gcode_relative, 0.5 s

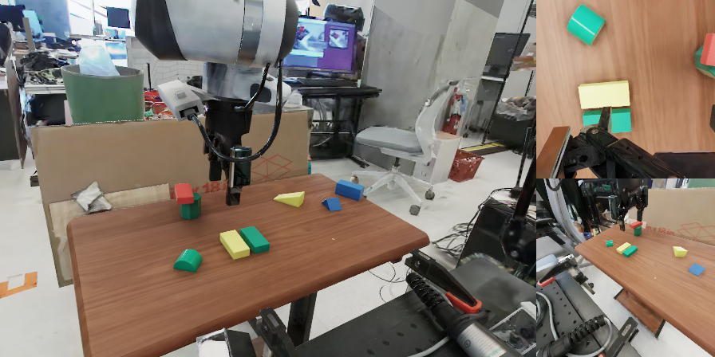R 604 98 80, 3 4 -100, 100 -6 2, 84. Camera 121 301 339, 78 -47 -40, -49 -87 8

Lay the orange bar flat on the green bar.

G91 G1 X41.0 Y24.6 Z3.4 A-0.3 B0.1 C-3.6 S83.6
